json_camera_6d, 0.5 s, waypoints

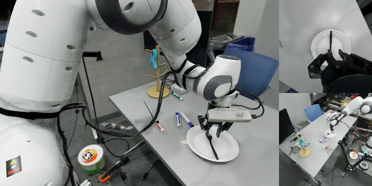R 318 180 709, 6 87 49, -99 -1 13, 42. Camera 622, -6 -86 -51
{"arm": {"position": [0.318, 0.180, 0.709], "rotation": [-0.121, 0.493, -0.862, -0.991, -0.009, 0.135], "gripper": 0.042}}

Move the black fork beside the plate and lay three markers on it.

{"arm": {"position": [0.324, 0.178, 0.712], "rotation": [-0.115, 0.508, -0.854, -0.992, -0.008, 0.128], "gripper": 0.042}}
